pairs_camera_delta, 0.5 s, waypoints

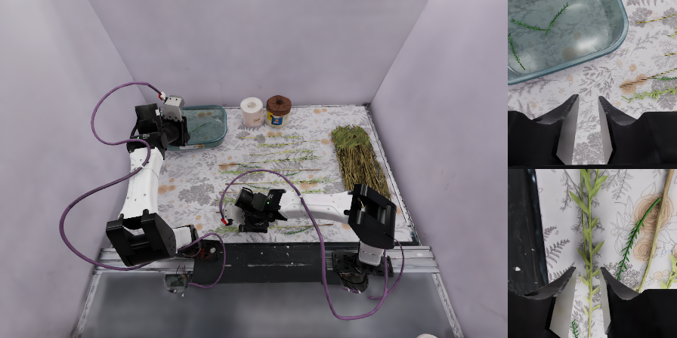R 7 217 824, -36 51 79, -5 -85 52, 27. L -252 -123 802, 20 -39 90, 97 18 -14, 23. Camera 850, -3 -51 -86

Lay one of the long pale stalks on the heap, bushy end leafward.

R: position x=-2 y=+10 z=+19 rotation rx=+0.2 ry=-0.1 rz=+0.7 grip=-1 | L: rotation rx=+0.1 ry=+0.0 rz=+0.0 grip=+1
